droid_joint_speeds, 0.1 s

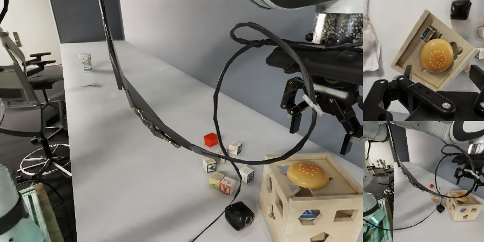R joints -24 20 -16 -88 6 108 -40, 529 -405 214, 0 0 -100, 0 100 0, 87. Camera 110 -574 458, 52 73 -45, 81 -59 -4

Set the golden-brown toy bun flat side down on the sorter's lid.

[-0.01, 0.00, 0.01, -0.01, 0.00, 0.01, 0.00, 0.00]
